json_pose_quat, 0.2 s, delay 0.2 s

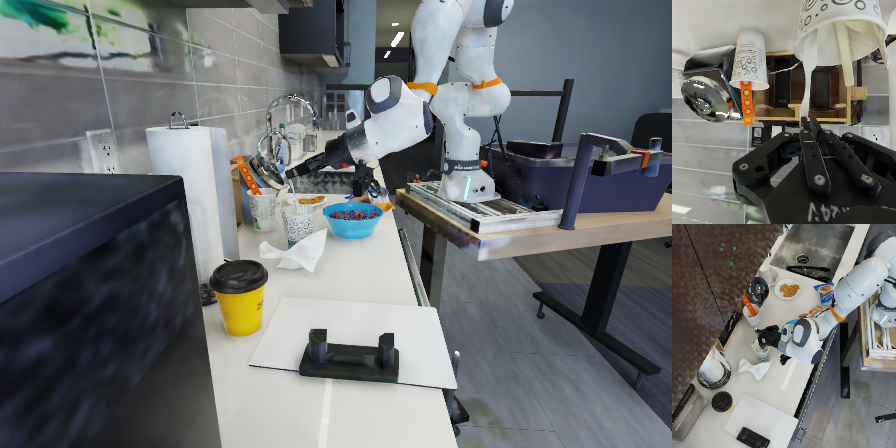R 636 255 198, 77 -49 -41, 53 85 -1, 8. Camera 750 1113 380, -24 -91 -34, -97 25 1
{"arm": {"position": [0.636, 0.255, 0.198], "rotation": [0.520, 0.228, 0.809, -0.154], "gripper": 0.008}}

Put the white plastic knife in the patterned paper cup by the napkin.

{"arm": {"position": [0.636, 0.258, 0.176], "rotation": [0.515, 0.230, 0.813, -0.148], "gripper": 0.000}}
